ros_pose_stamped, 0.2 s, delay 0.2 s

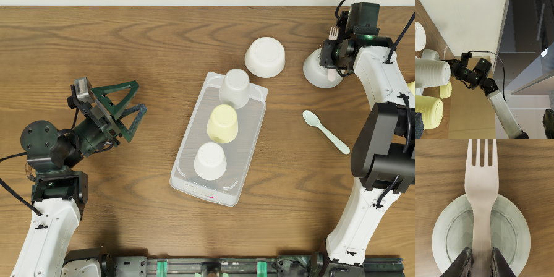R 537 -328 82, 47 -7 -88, -14 -99 0, 15. L 322 146 280, 67 -74 -1, 2 0 100, 92. Camera 35 16 889, 32 -1 -95, 0 -100 1
right_pose: {position: {x: 0.5374, y: -0.3279, z: 0.0825}, orientation: {x: 0.967, y: -0.069, z: 0.246, w: 0.019}}
right_gripper: {position: 0.0154}
left_pose: {position: {x: 0.3217, y: 0.1464, z: 0.2798}, orientation: {x: 0.662, y: 0.261, z: 0.247, w: 0.657}}
left_gripper: {position: 0.0924}

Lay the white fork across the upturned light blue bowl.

right_pose: {position: {x: 0.5251, y: -0.3259, z: 0.0607}, orientation: {x: 0.971, y: -0.070, z: 0.229, w: 0.016}}
right_gripper: {position: 0.0315}
left_pose: {position: {x: 0.3218, y: 0.1464, z: 0.2801}, orientation: {x: 0.663, y: 0.261, z: 0.247, w: 0.657}}
left_gripper: {position: 0.0930}
